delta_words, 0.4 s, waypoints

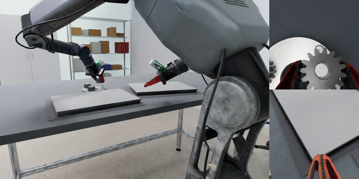R 61 166 793, -87 49 2, 2 0 100, 0. L -210 195 1055, 25 77 59, 92 0 -39, 42. Camera 254, 0 23 97, 100 0 0

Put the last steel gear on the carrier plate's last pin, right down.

R right 0 L right 5 down 1 away 12 tipaway 0 close 14
